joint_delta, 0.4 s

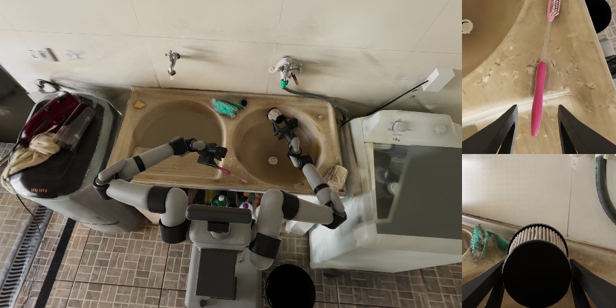R joints -17 64 -27 -107 59 -19 -12, 572 -223 116, 85 52 7, 53 -85 0, 56. L joints -51 69 -55 -133 22 25 -61, 339 50 70, -15 -54 -83, -96 28 -1, 37. Camera -200 -42 1182, 47 3 -88, 6 -100 0

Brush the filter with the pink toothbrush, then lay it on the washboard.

R500500500500500500500489 L530420461543424479487497
